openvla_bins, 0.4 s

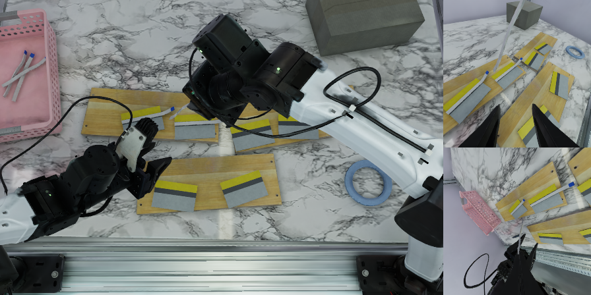R -51 -79 703, -57 10 82, 66 65 38, 0. L -127 14 779, 60 -35 71, 73 60 -33, 49. Camera 849, 1 -30 -95

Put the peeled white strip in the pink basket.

129 121 129 124 128 130 0 129 121 130 156 129 135 134
